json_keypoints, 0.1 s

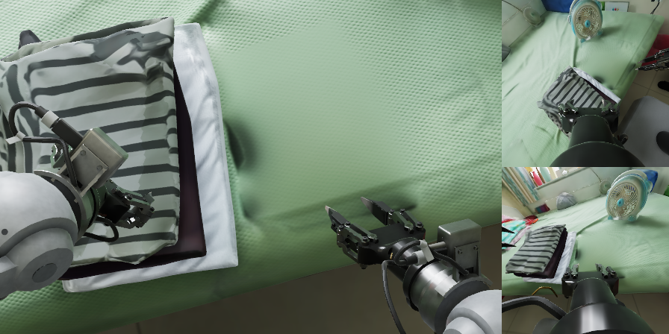R 388 -171 133, 72 28 -64, 13 -95 -28, 52. L 461 103 234, 43 -24 -87, -76 -61 -22, 88. Camera 126 12 1168, 31 -6 -95, -20 -98 0
{"right": {"points": [301.9, -204.9, 209.2, 383.5, -137.1, 142.6, 392.6, -205.7, 122.7]}, "left": {"points": [409.0, 131.7, 338.7, 419.9, 70.5, 222.8, 502.4, 135.9, 246.2]}}

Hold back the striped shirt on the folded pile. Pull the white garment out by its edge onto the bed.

{"right": {"points": [315.3, -186.9, 204.9, 397.2, -121.9, 137.8, 403.7, -182.8, 117.7]}, "left": {"points": [442.4, 118.3, 340.4, 445.6, 63.7, 220.8, 533.8, 120.3, 245.8]}}
